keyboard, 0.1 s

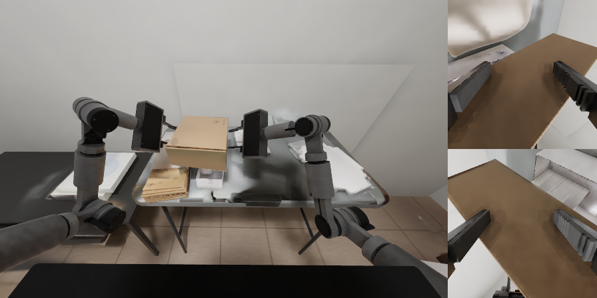R 31 380 515, -58 56 59, -4 70 -71, 63. L -204 375 525, 39 70 60, 4 -67 74, 63. Base. Head 0 40. Camera 590, 0 64 76, 100 0 0

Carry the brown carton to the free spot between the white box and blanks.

R> x2 L> x1 B -1 -5 0.0
